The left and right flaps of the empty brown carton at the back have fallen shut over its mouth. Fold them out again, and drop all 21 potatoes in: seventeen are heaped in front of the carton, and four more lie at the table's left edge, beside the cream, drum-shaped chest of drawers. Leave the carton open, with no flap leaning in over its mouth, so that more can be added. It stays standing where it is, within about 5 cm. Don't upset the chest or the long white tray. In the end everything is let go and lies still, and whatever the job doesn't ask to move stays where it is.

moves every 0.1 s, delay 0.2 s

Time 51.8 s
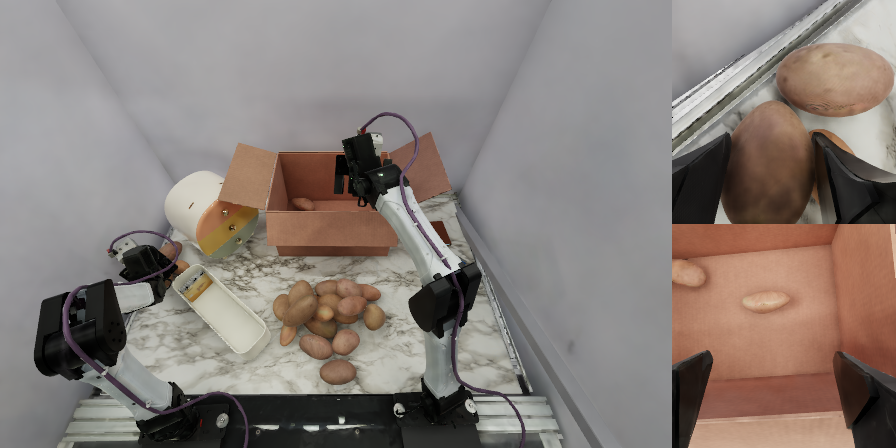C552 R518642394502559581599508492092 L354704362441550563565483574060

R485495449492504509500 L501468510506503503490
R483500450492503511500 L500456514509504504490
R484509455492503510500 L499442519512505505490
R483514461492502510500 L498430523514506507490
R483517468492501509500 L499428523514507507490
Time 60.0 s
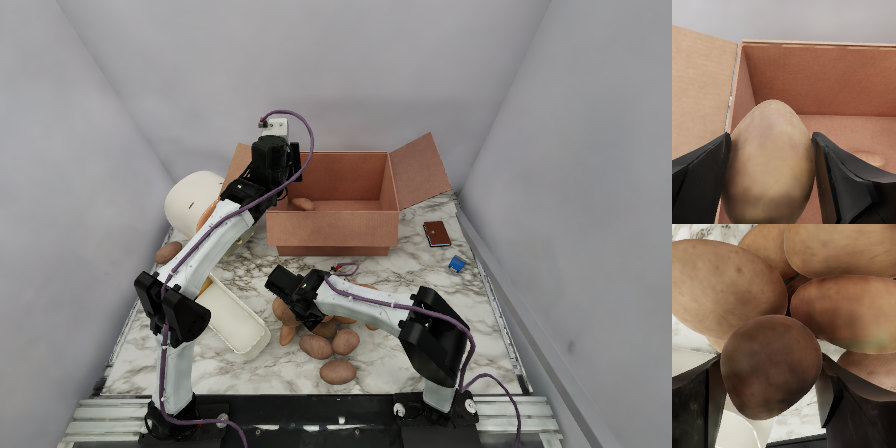C552 R477694323495591541567533433061 L465630405498525597600500502060

R495451512509500501490 L523521510502512498490
R495440514512500501490 L518523507500510498490
R498440513511499501490 L514519505500508499490
R503438515511499500490 L509512501499506499533
R507437516511498500490 L504507497498505499533
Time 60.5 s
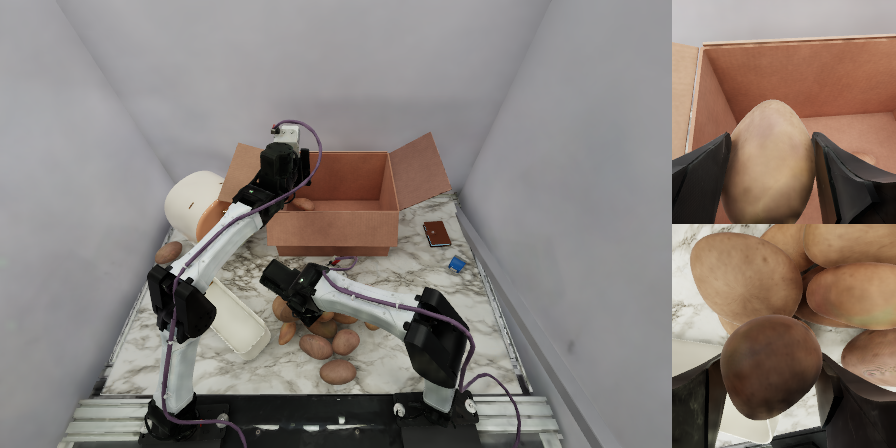C552 R476686325497590544567534435061 L471636410507522597600499493060

R509432518511497500490 L501504494497505499531
R509444516510497500490 L501508492495505500500
R511444520510497501490 L496507485492505501500
R513445524510497501490 L491504479490504500500
R514440529510497502490 L486501473489504500500
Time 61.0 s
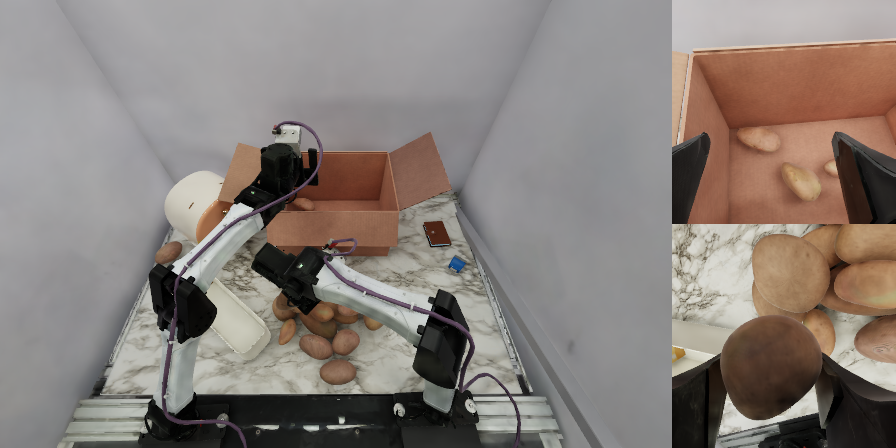C552 R476672327496587549570537440061 L473636410510520598599498490092

R513435534512496504490 L475500468486502500500
R514439535512495504490 L466502466485500500500
R512453527510496502490 L469508471485500500500
R513455528510495502490 L469517472484499501500
R513454529510494502490 L471524472483499501500
